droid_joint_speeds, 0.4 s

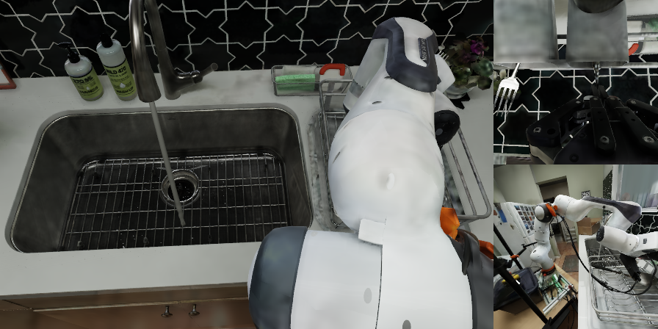R joints -41 20 -24 -102 108 166 -105, 331 -720 417, 52 -71 -47, 81 59 0, 5. Camera 164 -28 1009, 34 -40 -85, -76 -66 0

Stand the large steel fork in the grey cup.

[0.00, 0.00, 0.00, 0.00, 0.00, 0.00, 0.00, 1.00]
